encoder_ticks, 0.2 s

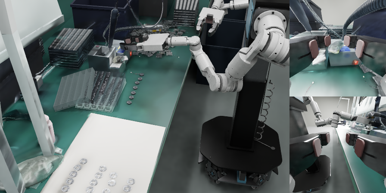R joints 85 -43 86 79 -49 83 -106, 319 -301 132, 18 97 -14, 98 -18 0, 69. L joints -110 -111 155 -70 63 62 -76, 795 -36 141, 97 -13 -20, -14 -99 -3, 43. Torso joints 190. Base. Camera 283 1895 1165, 16 -80 -58, -98 -19 0
3014,1555,3027,2947,1494,2997,836,69,798,788,3809,1256,2770,2751,1182,43,190,0,0,2048

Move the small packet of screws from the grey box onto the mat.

3014,1555,3027,2947,1494,2997,836,69,813,793,3819,1230,2770,2764,1193,42,190,0,0,2048
